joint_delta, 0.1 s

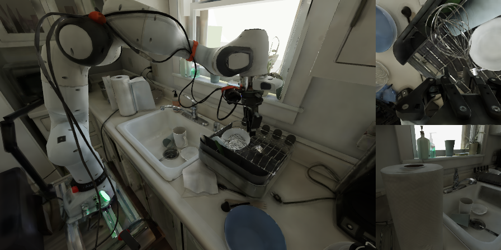R joints -13 17 -25 -95 -3 116 11, 522 -417 230, -2 -21 -98, 72 68 -16, 29. Camera 6 -600 576, 58 61 -54, 72 -69 -1

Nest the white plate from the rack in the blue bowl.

R570530511542431460644501
